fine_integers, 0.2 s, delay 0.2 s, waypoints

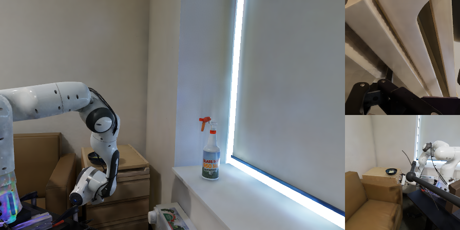R 665 143 -47, 95 32 -8, 20 -37 91, 90. Camera -379 -817 498, 89 45 -11, 46 -89 3
66453,14259,-4728,14665,13214,16778,9000

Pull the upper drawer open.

65252,12996,-3565,14498,13152,17068,8961
